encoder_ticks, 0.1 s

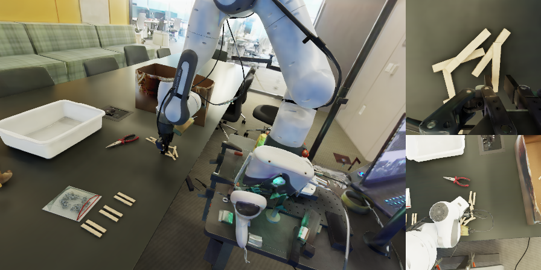R joints -1 41 -2 -134 -4 175 0, 473 -17 26, -1 1 -100, -2 100 1, 21. Camera 89 662 599, 25 -82 -51, -91 -38 16
2037,2511,2026,526,2007,4039,2049,21

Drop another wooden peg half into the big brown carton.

2040,2536,2023,547,2007,4049,2050,20
